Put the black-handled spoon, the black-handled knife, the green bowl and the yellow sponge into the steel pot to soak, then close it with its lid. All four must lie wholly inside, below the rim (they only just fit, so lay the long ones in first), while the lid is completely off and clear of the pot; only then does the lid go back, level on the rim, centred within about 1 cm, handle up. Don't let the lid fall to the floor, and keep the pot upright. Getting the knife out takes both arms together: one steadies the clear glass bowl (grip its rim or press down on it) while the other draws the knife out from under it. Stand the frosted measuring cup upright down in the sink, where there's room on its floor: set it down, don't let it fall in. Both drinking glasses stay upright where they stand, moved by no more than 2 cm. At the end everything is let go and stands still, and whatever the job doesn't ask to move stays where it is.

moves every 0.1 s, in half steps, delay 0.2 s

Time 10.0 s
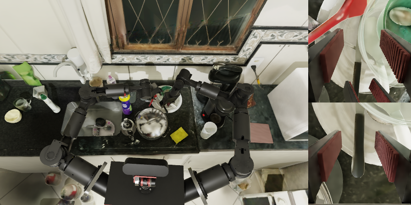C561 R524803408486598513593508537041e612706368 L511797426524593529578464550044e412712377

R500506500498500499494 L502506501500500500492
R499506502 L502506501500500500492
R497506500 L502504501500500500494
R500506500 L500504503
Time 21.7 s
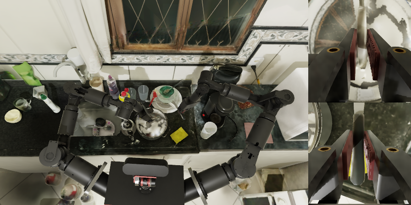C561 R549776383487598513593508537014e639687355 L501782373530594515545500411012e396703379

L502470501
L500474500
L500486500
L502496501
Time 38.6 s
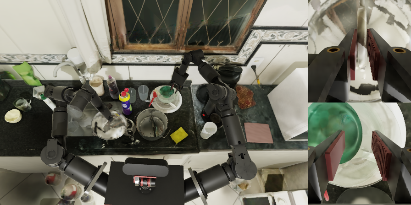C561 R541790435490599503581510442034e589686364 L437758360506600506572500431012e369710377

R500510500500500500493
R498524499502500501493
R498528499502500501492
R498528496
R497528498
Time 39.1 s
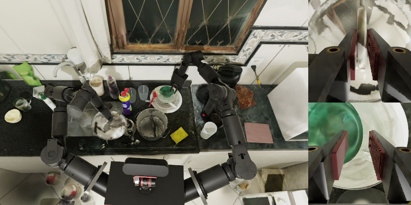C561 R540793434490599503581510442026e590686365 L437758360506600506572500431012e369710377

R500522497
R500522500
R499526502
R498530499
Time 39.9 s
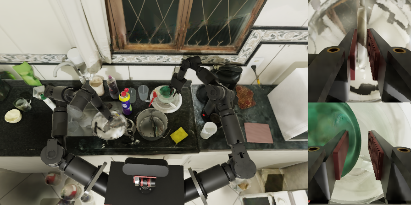C561 R540803434490599503581510442024e590691366 L437758360506600506572500431012e369710377

R500500500500500500489
R500500500500500500491
R500500500500500500494
R500500500500500500495
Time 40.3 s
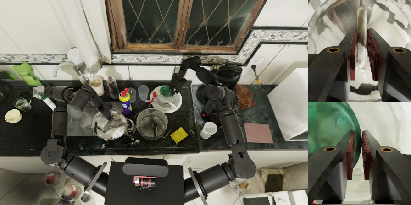C561 R540803434490599503581510442009e590691366 L437758360506600506572500431012e369710377

R500500500500500500495
R500488500506500502492
R500476503509500504492
R502470501511498506492e546460489
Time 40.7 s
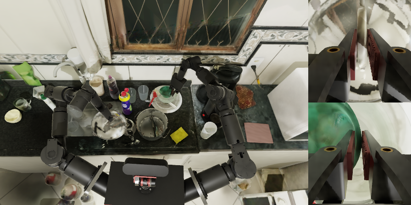C561 R539803434489599504581511442008e591690366 L437758360506600506572500431012e369710377

R500470500512498507493e547460487
R500468500512498507493
R500470500511500506493
R500470500511500506493
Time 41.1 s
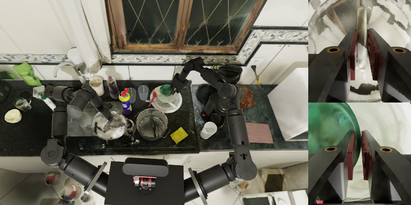C561 R539797434485598512580519444008e599682363 L437758360506600506572500431012e369710377

R502470501512498507493
R502470501514498505493
R502468501512500504493
R500468500511500506493
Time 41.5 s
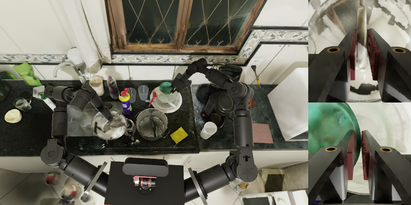C561 R539791434480596521579528446008e606674359 L437758360506600506572500431012e369710377

R499472502511500506493
R500484500508498503493
R500494500
hold
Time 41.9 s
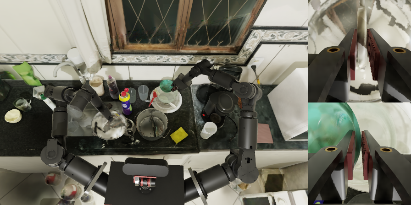C561 R539785434477593528578535449008e610669356 L437758360506600506572500431012e369710377

hold
hold
R479504475497490500493e500500500
R429510410497466500493e501498498
R379508334496440502493e504496495
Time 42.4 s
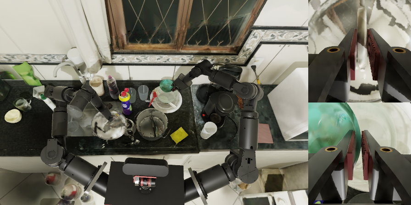C561 R538786433477593527580534451008e611668355 L437758360506600506572500431012e369710377

R352496279499420504493e505494494
R364482263504416508493e505494494
R400474292507426508493e505494494
R444480364505452504493e501496496
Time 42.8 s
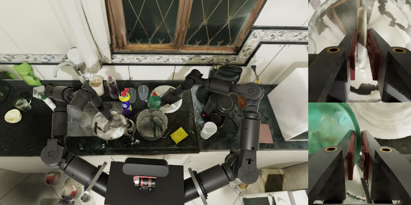C561 R515787398466593513593535491008e611668355 L437758360506600506572500431012e369710377

R478490446502480501493e498498499
R494498491
hold
hold
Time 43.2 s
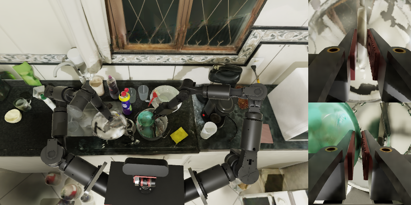C561 R503783374460591505590538520008e611667354 L437758360506600506572500431012e369710377

hold
R498538503500502500493e488512509
R494620508e461544533
R495678496e440572548
R501654481e449566539
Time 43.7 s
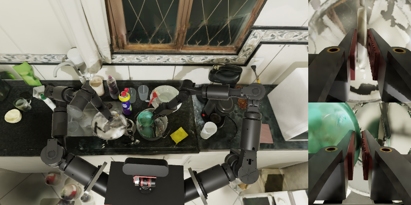C561 R502793376459591506590539519008e608670357 L437758360506600506572500431012e369710377

R503572482e475532517
R502516494
hold
hold
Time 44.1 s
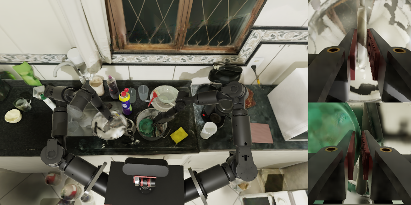C561 R503813373461592505591538519008e602679362 L437758360506600506572500431012e369710377

hold
R500502500500498500533
R500500500500498500533
R500498500500500500527
R500500500500500500508
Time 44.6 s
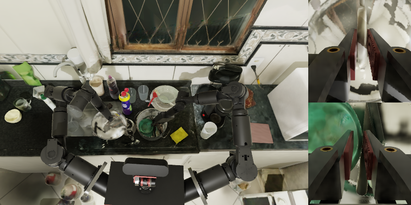C561 R503813374460592505590538520031e602679362 L437758360506600506572500431012e369710377

hold
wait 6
R503482502500504500500e509488494
R515434503498510499500e527464480
R526382499496514495500e550440462
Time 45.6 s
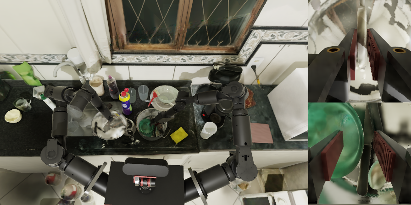C561 R503812374460592505591538519039e603678361 L437758360506600506572500431012e369710377

R533354492496516495500e561432451
R532362484497514498500e561440451
R522404487498510499500e543462465
R509460494e519486484
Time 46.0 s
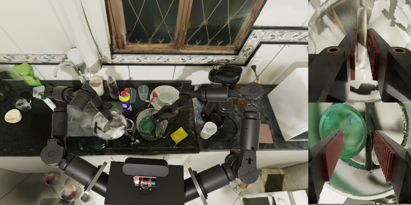C561 R510786372464593507593535507039e612668354 L437758360506600506572500431012e369710377

R501492498
hold
hold
hold
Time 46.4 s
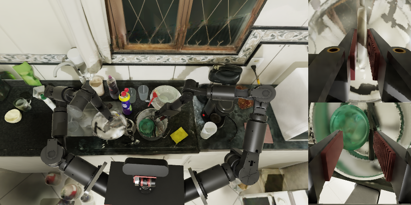C561 R510780372464593507593536505039e616664351 L437758360506600506572500431012e369710377

R503502500e501500498
R514508495497508498500e501498498
R526514492492518494500e501498498
R538522486489524492500e501498498
R547528483488530489500e500496497
R557530480486536485500e500496497
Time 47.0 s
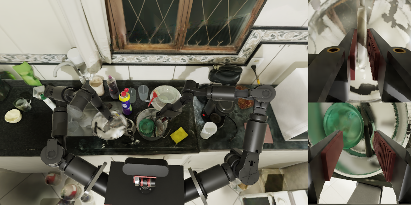C561 R514782370467594506594533494039e616664351 L437758360506600506572500431012e369710377

R564530480486540485500e501496496
R568530478486542485500e504494495
R572530476487542483500e502494494
R571526478490542483500e501494496
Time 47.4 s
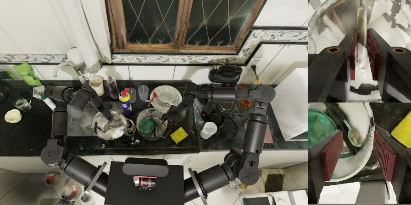C561 R526788366479598504590521463039e616663350 L437758360506600506572500431012e369710377

R568524478492542484500e501496496
R563520479493538485500e501496496
R557516483495534486500e501496496
R547512487497528488500e500496497
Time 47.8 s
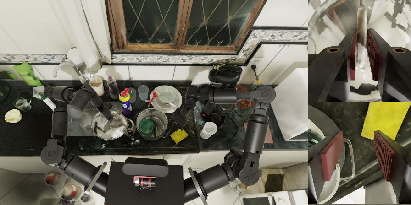C561 R542794360493600501572506431039e617662349 L437758360506600506572500431012e369710377

R536508489499520492500e500498497
R520504493499510494500e501498498
R508502499e500500500
hold
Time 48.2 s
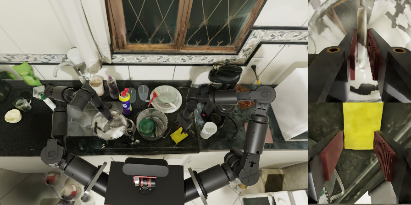C561 R549796358499600500561501421039e617661349 L437758360506600506572500431012e369710377

hold
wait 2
R502532501e490510510
R504588498500498500500e469532532
R506598492500496500500e465538537
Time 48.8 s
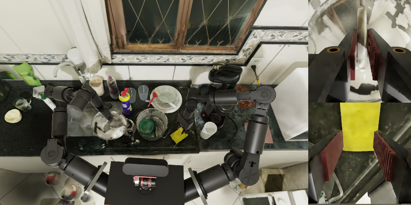C561 R550797358500600500560500420039e616662349 L437758360506600506572500431012e369710377

R507552490e481520519
R504512495
hold
hold
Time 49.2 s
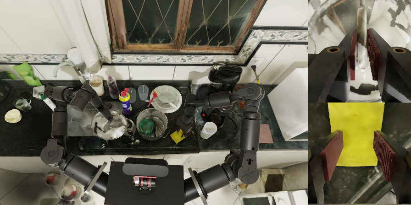C561 R552811358501600500561499421039e611667354 L437758360506600506572500431012e369710377

hold
R497512500500496500540
R492522501500494500540
R494526498500498500535
R498528499500500500517
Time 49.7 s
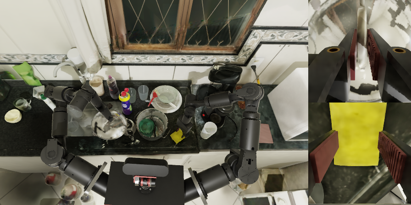C561 R551812358501600500563500422059e610667355 L437758360506600506572500431012e369710377

R501526498498498499507
R500524500
R500524500
R501524498
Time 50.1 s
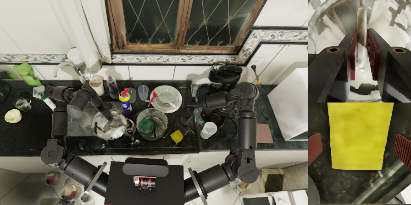C561 R550818357500600500564499423084e607670357 L437758360506600506572500431012e369710377

R501522498
R502518501
R502514501
R500508500500500500495
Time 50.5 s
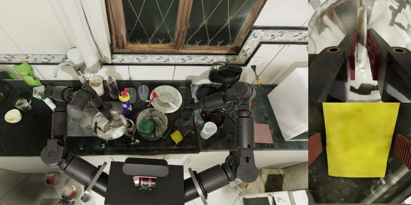C561 R550822357500600500564499423084e605673359 L437758360506600506572500431012e369710377

R500502500500500500495
R500500500500500500495
R500500500500500500492
R500500500500500500492
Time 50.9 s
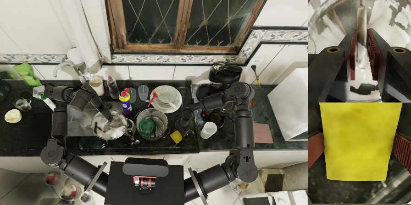C561 R550823357500600500564499423079e605673359 L437758360506600506572500431012e369710377

R500500500500500500492
R500500500500500500492
R500500500500500500492
R500500500500500500494
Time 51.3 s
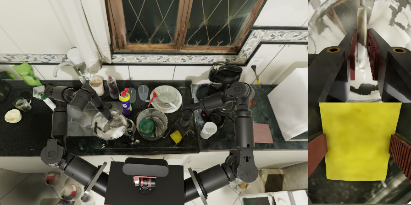C561 R550823357500600500564499423069e605673359 L437758360506600506572500431012e369710377

R500500500500500500495
R500500500500500500495
R500488500500500500506
R500476500
R499472502
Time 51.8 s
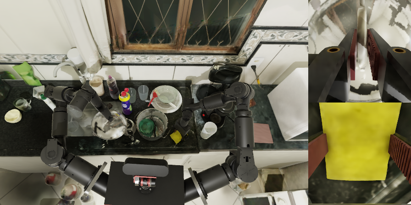C561 R550823358500600500564499423069e605673359 L437758360506600506572500431012e369710377

R499472502
R498470499
R498482499
R499496502
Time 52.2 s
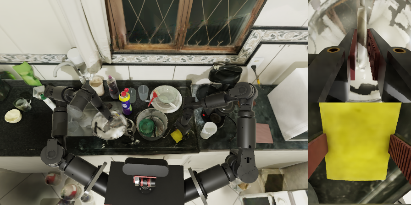C561 R551817358501600500564499423069e607671357 L437758360506600506572500431012e369710377

hold
hold
R501496496e498494496
R502488491498496499500e490480487
R505476486495492496500e478464479
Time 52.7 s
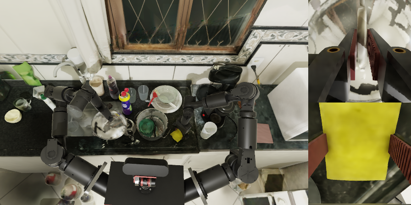C561 R550816358501600500564499423069e607669356 L437758360506600506572500431012e369710377

R506466485495492494500e469450467
R500456490496492495500e463440455
R495446496497492498500e462434444
R491440506500494500500e463432435
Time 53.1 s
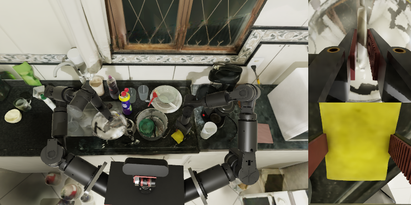C561 R551809354504600495570494428069e602660349 L437758360506600506572500431012e369710377

R487440515503498502500e467436431
R482440521505498504500e468444432
R479444525508500503500e475454437
R481456523508500503500e481466449
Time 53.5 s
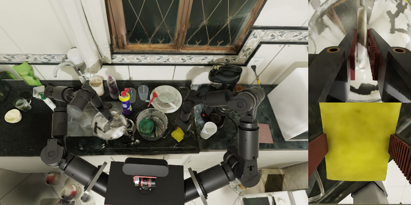C561 R548797355503600496573495432069e595648337 L437758360506600506572500431012e369710377

R488474516505500504500e489480467
R497490508e496492485
hold
hold
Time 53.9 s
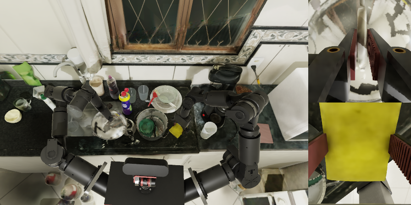C561 R546791358501600499573499432069e592643330 L437758360506600506572500431012e369710377

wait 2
R490500503500496500500e496504505
R467500511501488498500e484514518
R437500521501476498500e469528532
R410500528500468497500e456542547
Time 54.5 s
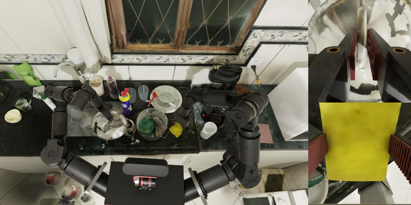C561 R544791360501600500574500433069e591643330 L437758360506600506572500431012e369710377

R389500530502468497500e447556555
R374500529503470500500e443568557
R373498528500472500500e441576556
R381498524499478502500e445580551
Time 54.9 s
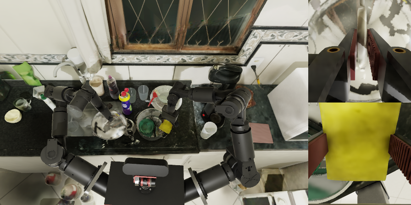C561 R521790367502600502588499453069e581654341 L437758360506600506572500431012e369710377

R396500520498486503500e452576542
R418502517495492504500e461568533
R442502512e471554523
R468502506e483534513
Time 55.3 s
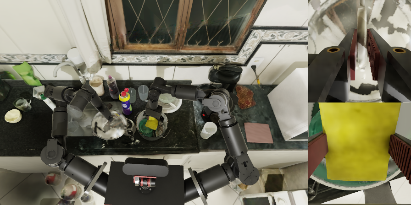C561 R500790372501600501594500465069e571668349 L437758360506600506572500431012e369710377

R487502500e494514505
hold
hold
hold
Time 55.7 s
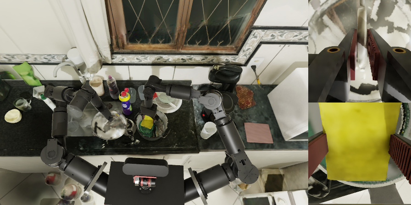C561 R495790372500600500594500465069e568674352 L437758360506600506572500431012e369710377

hold
R500542500e496518509
R504616495e486550522
R505630486e483558523
R508570489e492532511
R504518495
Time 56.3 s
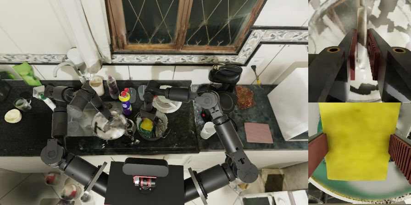C561 R496807371501600500594499465069e566680354 L437758360506600506572500431012e369710377

hold
hold
hold
R500500500500500500517
R500500500500500500517
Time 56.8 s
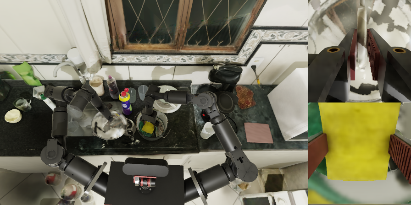C561 R497810371501600500594499465069e565683355 L437758360506600506572500431012e369710377

R500500500500500500513
hold
hold
hold
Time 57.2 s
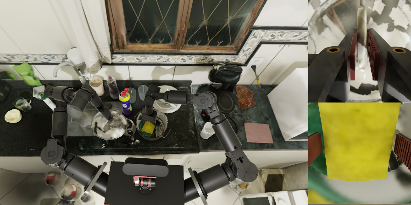C561 R497810371501600500594499465084e566682355 L437758360506600506572500431012e369710377

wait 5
R506462509500496500500e512480497
R520376520500486500500e538440486
R532312521500478500500e558412476
R524338511500482503500e551426475
R509424504500494503500e527466487
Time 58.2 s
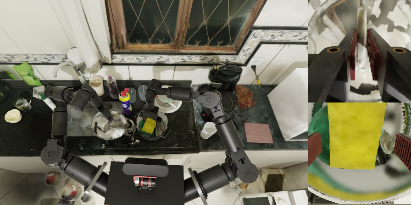C561 R501788373502600500597498475084e570675353 L437758360506600506572500431012e369710377

R502482501
hold
hold
hold
